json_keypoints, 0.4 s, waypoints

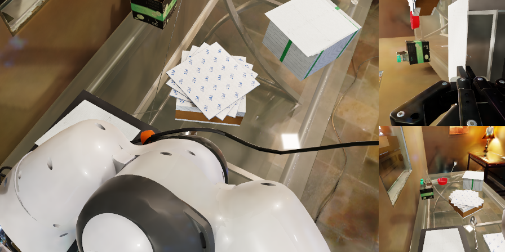R 425 438 73, 81 -50 -30, -26 16 -95, 4. Camera 151 201 801, 45 -6 -89, -3 -100 6
{"arm": {"points": [327.5, 497.3, 109.2, 428.3, 435.9, 84.3, 422.0, 439.8, 61.1]}}

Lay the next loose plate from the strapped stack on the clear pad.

{"arm": {"points": [327.2, 497.3, 107.9, 427.5, 435.9, 82.1, 422.3, 439.0, 62.6]}}
